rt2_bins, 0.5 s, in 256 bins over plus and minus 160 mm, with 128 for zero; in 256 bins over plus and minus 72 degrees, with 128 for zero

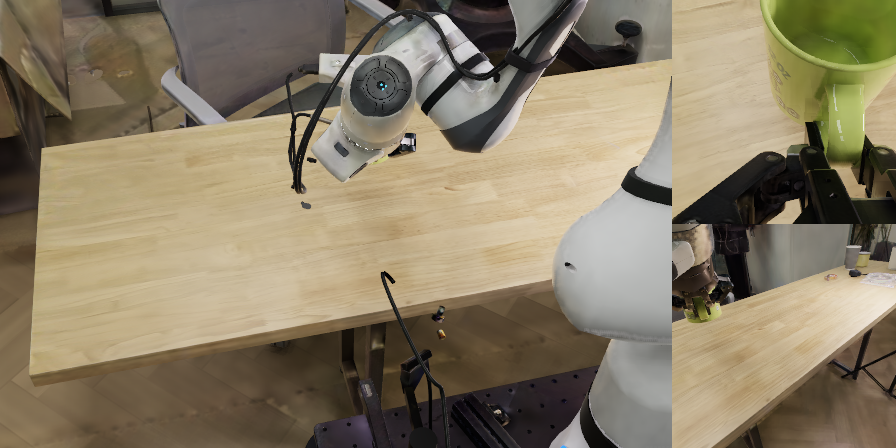R 566 126 142, 60 -14 -79, -26 -97 -2, 18. Camera -330 395 920, 69 -17 -71, -24 -97 0

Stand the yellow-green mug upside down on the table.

0 128 124 128 142 162 89 255
